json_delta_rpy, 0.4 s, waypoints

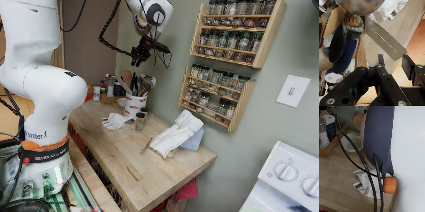R 468 218 371, -18 34 -92, -98 -16 14, 33. Camera -82 -529 495, 69 63 -36, 71 -68 18

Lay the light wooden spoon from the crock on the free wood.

{"arm": {"position": {"x": 56.9, "y": 77.3, "z": -15.4}, "rotation": {"roll": 5.4, "pitch": -3.0, "yaw": 18.4}}}
